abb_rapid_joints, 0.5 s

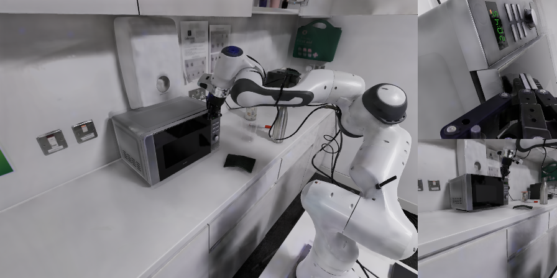R joints 89 -59 -68 -115 -74 105 -37, 617 -99 237, 45 -15 -88, -83 30 -48, 0. Camera 17 523 626, 60 -62 -51, -72 -70 0
MoveAbsJ [88.9,-58.7,-67.9,-114.7,-73.6,104.5,-37.3], vmax, fine, tool0;
g_MoveTo 0.0;

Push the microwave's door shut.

MoveAbsJ [89.0,-58.7,-67.9,-114.6,-73.5,104.4,-37.5], vmax, fine, tool0;
g_MoveTo 0.3;
